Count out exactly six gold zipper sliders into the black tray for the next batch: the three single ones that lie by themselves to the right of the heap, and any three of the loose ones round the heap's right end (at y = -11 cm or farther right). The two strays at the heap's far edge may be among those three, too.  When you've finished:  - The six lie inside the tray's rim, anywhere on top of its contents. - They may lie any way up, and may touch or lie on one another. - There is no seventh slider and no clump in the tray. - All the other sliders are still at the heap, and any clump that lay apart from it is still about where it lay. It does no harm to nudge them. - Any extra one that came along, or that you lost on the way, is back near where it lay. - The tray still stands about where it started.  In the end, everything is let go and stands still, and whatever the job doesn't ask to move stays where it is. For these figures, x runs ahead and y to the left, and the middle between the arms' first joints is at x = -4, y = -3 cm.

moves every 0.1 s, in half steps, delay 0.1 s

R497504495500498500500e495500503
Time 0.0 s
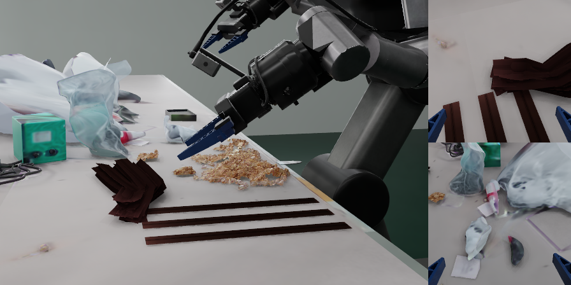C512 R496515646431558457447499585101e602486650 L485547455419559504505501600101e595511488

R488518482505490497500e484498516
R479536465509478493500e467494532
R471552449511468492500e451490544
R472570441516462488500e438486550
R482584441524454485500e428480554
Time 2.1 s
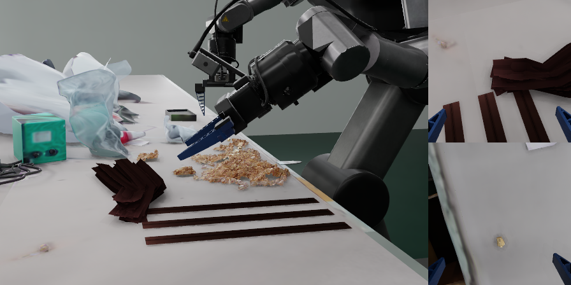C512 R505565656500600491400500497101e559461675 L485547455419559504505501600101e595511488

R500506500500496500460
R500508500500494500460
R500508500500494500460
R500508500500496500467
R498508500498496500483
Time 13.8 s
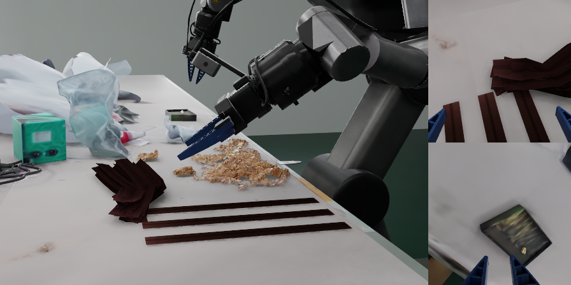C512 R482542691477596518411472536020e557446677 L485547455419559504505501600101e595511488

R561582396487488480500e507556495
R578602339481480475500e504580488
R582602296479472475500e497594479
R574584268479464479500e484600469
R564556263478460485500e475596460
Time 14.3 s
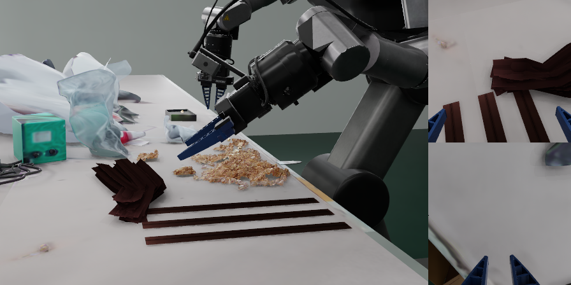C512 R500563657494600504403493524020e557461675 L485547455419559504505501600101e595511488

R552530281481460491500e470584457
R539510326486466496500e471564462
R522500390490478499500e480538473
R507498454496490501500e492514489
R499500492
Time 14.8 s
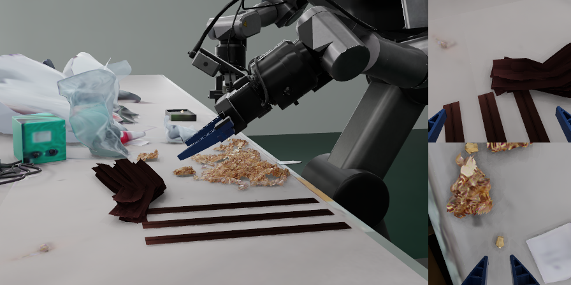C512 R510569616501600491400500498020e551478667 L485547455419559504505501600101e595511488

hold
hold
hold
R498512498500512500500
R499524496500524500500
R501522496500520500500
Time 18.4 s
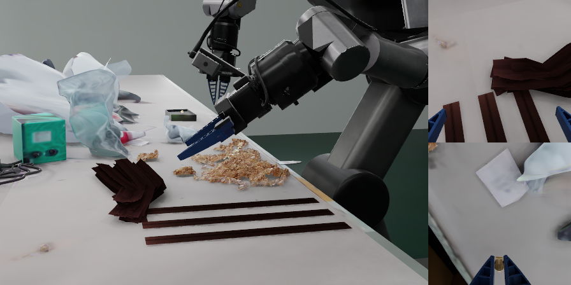C512 R501553635492600498402492519009e550455675 L485547455419559504505501600101e595511488

R467504521501504504500e496508497
R449506531501504506500e495512495
R433506541503506510500e491514495
R424506552502510512500e491516493
R417508561502510512500e489520492
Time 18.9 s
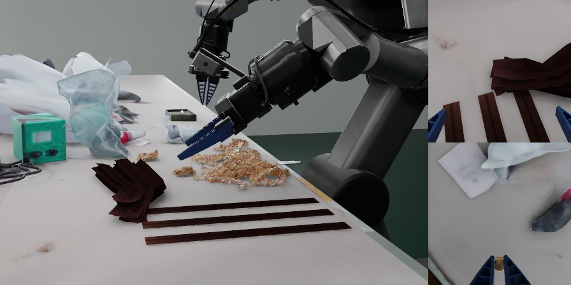C512 R490555643487599500403487521009e549457674 L485547455419559504505501600101e595511488

R411506570504512515500e485522490
R410504580504512515500e484522488
R414504589504512515500e482524487
R418502595504514515500e478524485
R423502598506514515500e476524482
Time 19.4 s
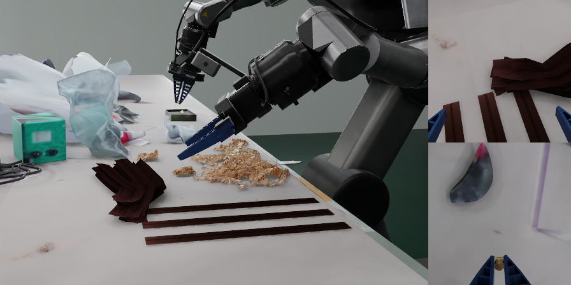C512 R469556663475597505408474529009e545462672 L485547455419559504505501600101e595511488

R433502601506516513500e473524480
R445504601506516511500e471524478
R457506601507516509500e471522478
R470508597505516509500e471520476
R483512592505516507500e471518476
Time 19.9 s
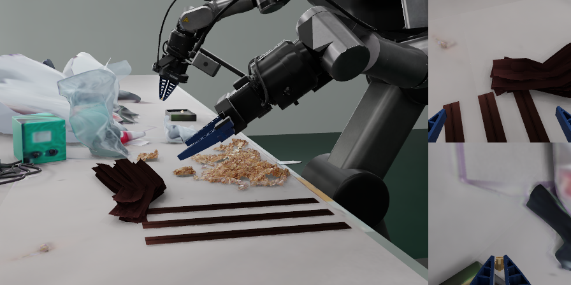C512 R455557690466593515415463537009e538468667 L485547455419559504505501600101e595511488

R494516584505514505500e469516475
R505518576506514503500e471514476
R517520567506514501500e471514476
R522522558506512499500e473512476
R525522548504510499500e473510476
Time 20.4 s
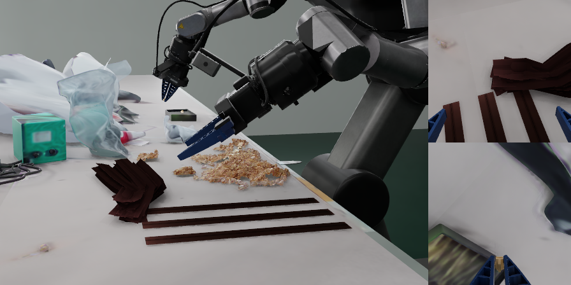C512 R456561712466591526421458544009e531472661 L485547455419559504505501600101e595511488

R529522538505508497500e475508476
R528522528503508496500e477506478
R525518522503506496500e481504481
R522514513500506498500e488502488
R517512509500504498500e493502493
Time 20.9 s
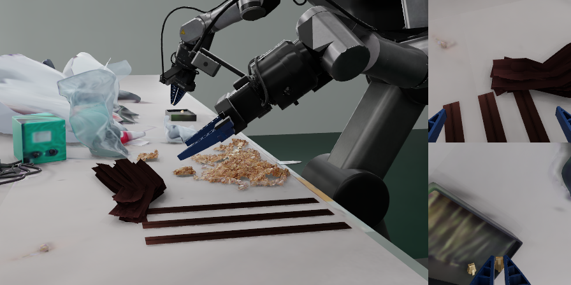C512 R463565720470591530422459547008e526473656 L485547455419559504505501600101e595511488

R512508504e495502493
R504506499e495500495
R498502498
R499502496
R499502496
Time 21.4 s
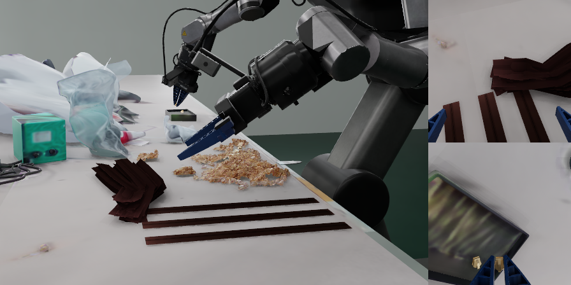C512 R465566721471591531423459548008e525473655 L485547455419559504505501600101e595511488

R501504496
hold
hold
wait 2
R500510500
R502518498504500503500
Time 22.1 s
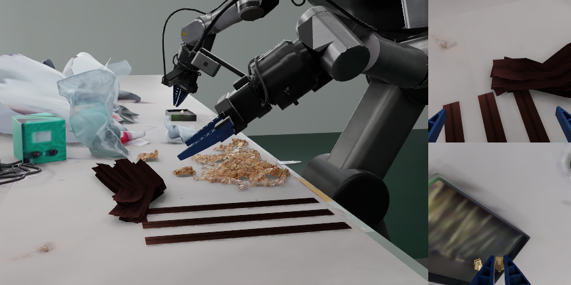C512 R465567721471591531423459548008e525473655 L485547455419559504505501600101e595511488

R503514496
R504504499
R503500505
R504500503
R504500503
R504500503
R504500503
hold
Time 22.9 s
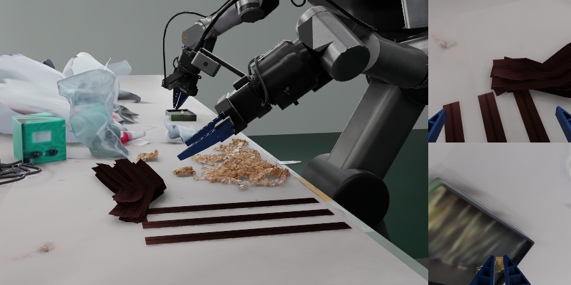C512 R465569720470590532423458548008e525474654 L485547455419559504505501600101e595511488

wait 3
Re504500503
R498500502e516504512
R498500498502500500500e535510523
R501504494504500501500e548512531
R504506486e555512536
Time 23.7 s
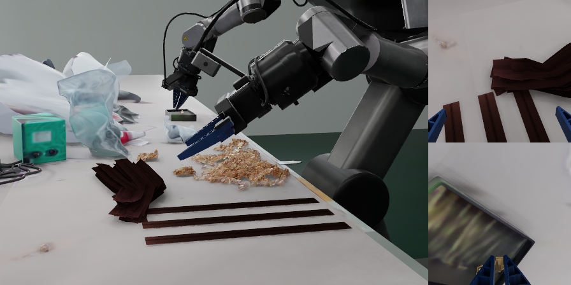C512 R464569720470590533424457548008e527475655 L485547455419559504505501600101e595511488

R512508488e543506526
R509506495e519502511
hold
hold
R498500498
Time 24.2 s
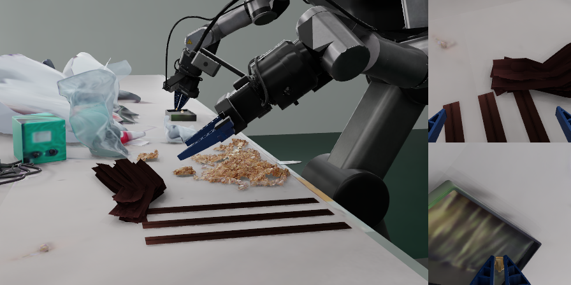C512 R466570719470589534423456547008e533476659 L485547455419559504505501600101e595511488

R498500498
R498500498
hold
hold
R500500500500500502512
R500500500500500502512
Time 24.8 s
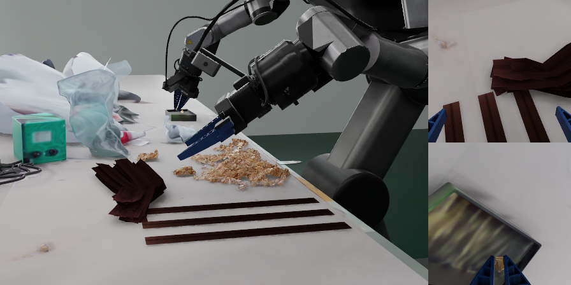C512 R466570718470589533424456547010e534476659 L485547455419559504505501600101e595511488

R500500500500500500508
hold
hold
hold
hold
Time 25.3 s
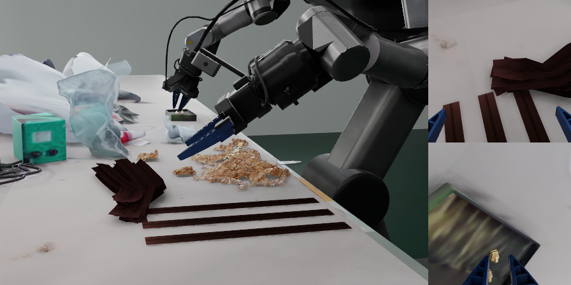C512 R465570718469589533424456547019e536475662 L485547455419559504505501600101e595511488

R503482492
R506464487
R519448468501492496500
R530444444497486493500
R534444432497484492500
R536446432497486492500
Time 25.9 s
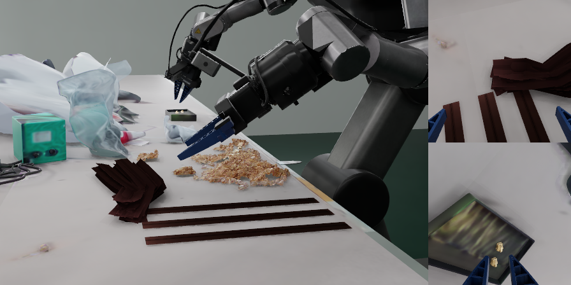C512 R468559709469590530421458545019e546467670 L485547455419559504505501600101e595511488

R532446432497484492500
R534444432497486492500
R532444432495486491500
R532444432495486491500
R528452443497488493500
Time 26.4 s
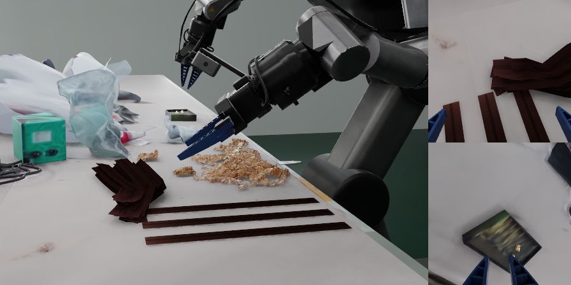C512 R476545690472594522414466537019e553450676 L485547455419559504505501600101e595511488

R525460451499490494500
R516480474501494496500
R507494493
R504500501
hold
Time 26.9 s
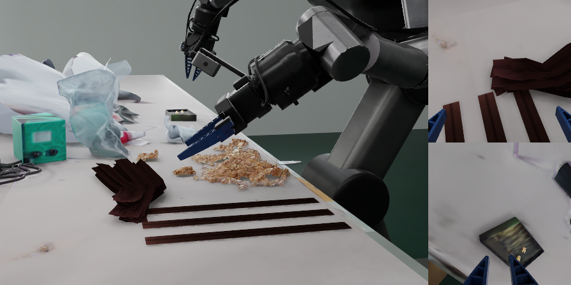C512 R480539682474595520411469533019e554440677 L485547455419559504505501600101e595511488

hold
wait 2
R502504498e500502500
R510514487496502497500e500510500
R520530471493502493500e500520500
R529546454491500493500e500532500
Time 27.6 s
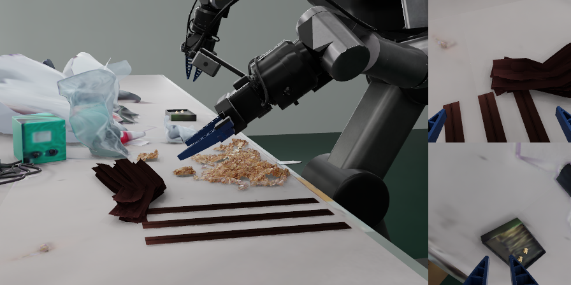C512 R481540681476595519411470533019e554441677 L485547455419559504505501600101e595511488

R534558434489498490500e500540498
R541566415486498488500e495548495
R540568393484494488500e489554492
R542568375484490488500e484560488
R543564359484486486500e476564482
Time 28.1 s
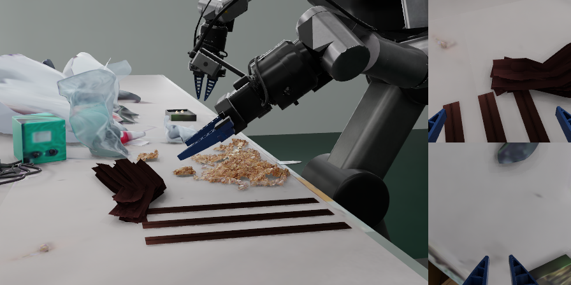C512 R491555662485598509408483534019e552452676 L485547455419559504505501600101e595511488

R544558347484482486500e467564477
R541548338484478488500e460562470
R543538339485474490500e454558465
R543526342489472492500e449552460
R546516351491468493500e444546456
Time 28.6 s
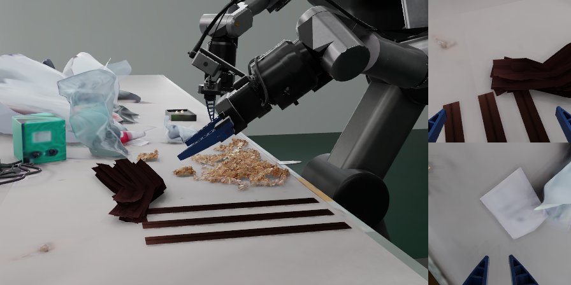C512 R502568625496600496402497519019e544467669 L485547455419559504505501600101e595511488

R544508365493466495500e444538454
R543502385494468497500e446528454
R540498403496470497500e450520456
R533496424498474500500e455516459
R527496441500478502500e464510467
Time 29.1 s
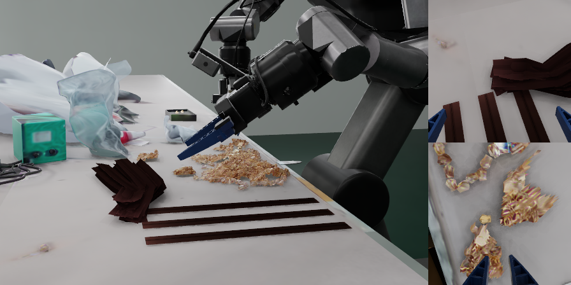C512 R513570597501600491400501493019e532475659 L485547455419559504505501600101e595511488

R522496459500482502500e473506474
R514496476500488500500e484504484
R503498490e493502493
R501500494
R503500496
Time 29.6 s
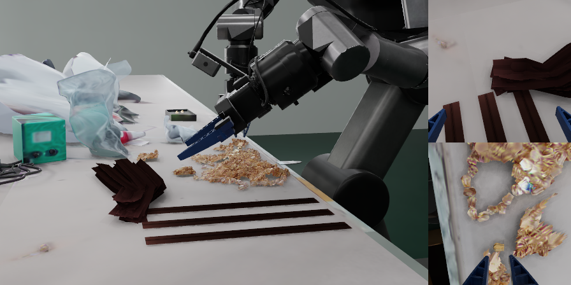C512 R516569590501600492401500483019e527476654 L485547455419559504505501600101e595511488

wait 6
R500512498500508500500
R498524498500514500500
R500524498500512500500
R502524500
R502524500
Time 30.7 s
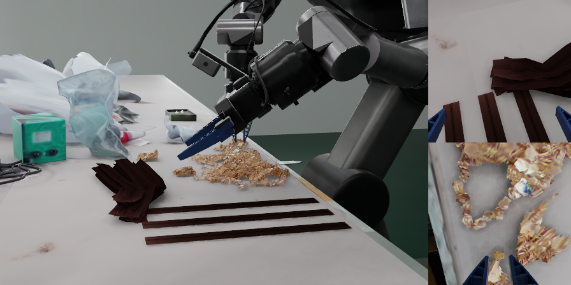C512 R516572589501600492401500490019e527478653 L485547455419559504505501600101e595511488

R502522502
R500520502
R500514502
R499508504
R499504504
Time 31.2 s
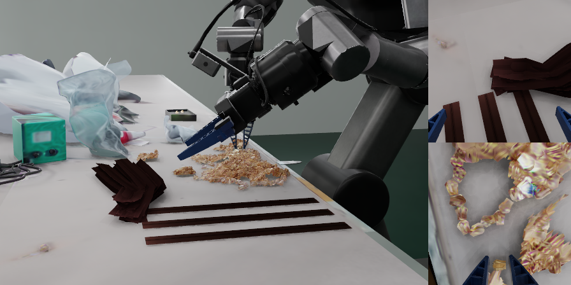C512 R516577589501600492400500490019e528480652 L485547455419559504505501600101e595511488

R499504504
R499502504500500500488
R499502504500500500488
R499502504500500500493
R499502504
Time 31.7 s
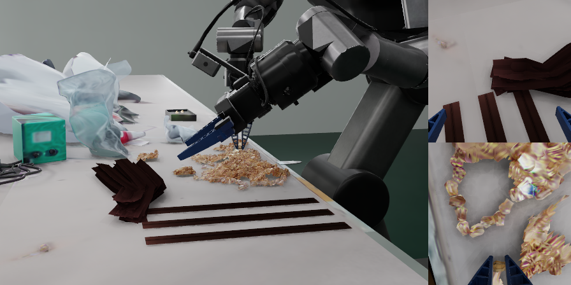C512 R516577589501600491401500490011e528480652 L485547455419559504505501600101e595511488

R499502504
R499502504
R499482504
R499462504
R486436526501506504490
R474424553503510507490e493426546
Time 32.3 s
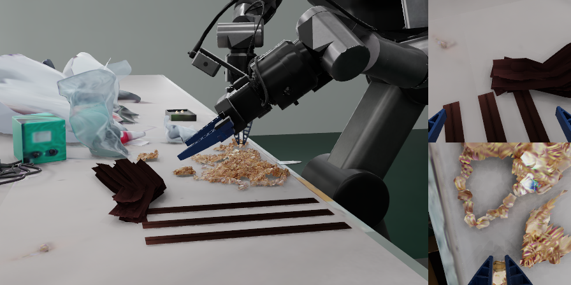C512 R517572591502600492400501491011e528477655 L485547455419559504505501600101e595511488

R467426576505512509490e501412553
R464430580505510509490
R471442573505510507490
R473450561505510507490
R485472534501506504490
